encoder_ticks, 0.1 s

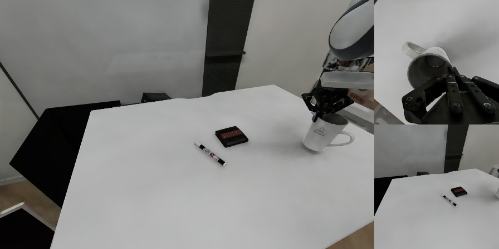R joints -2 21 -16 -125 2 143 24, 515 -187 136, -7 -7 -99, 68 73 -10, 6. Camera 284 389 427, 73 -30 -61, -37 -93 2
2030,2288,1860,623,2076,3681,2326,6

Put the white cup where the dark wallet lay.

2040,2261,1858,567,2103,3715,2396,0
